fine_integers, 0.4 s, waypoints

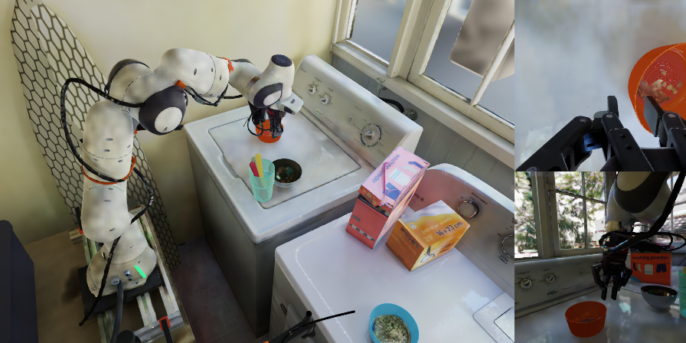R 635 171 88, 6 20 -98, 25 95 21, 32. Camera 90 -729 899, 33 63 -70, 89 -46 0
63477,17129,8792,4026,30633,3196,3183

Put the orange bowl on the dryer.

64014,17793,8914,4304,30639,3242,3173
